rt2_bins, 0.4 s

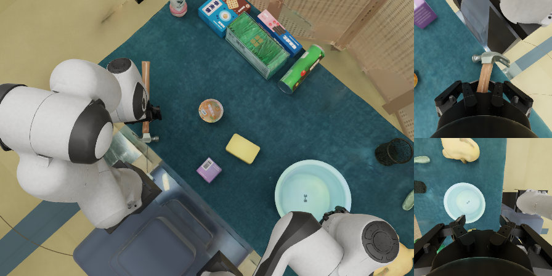R 331 -256 317, -2 1 -100, -100 0 2, 85. L 228 363 34, -13 -24 -96, -80 60 -4, 0. Camera 174 -7 1238, 14 14 -98, 71 -71 0

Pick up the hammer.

0 128 128 128 128 128 128 0 133 134 125 132 127 125 255
